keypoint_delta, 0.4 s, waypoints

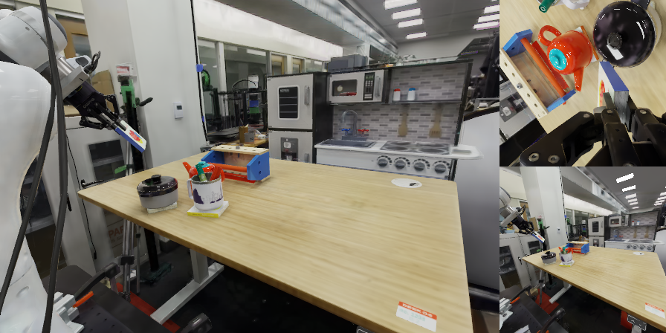R -396 88 766, 50 81 32, -81 57 -16, 14. Camera 348, -2 29 96, 100 6 0

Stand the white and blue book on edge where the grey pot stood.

R683470470454537478472512491
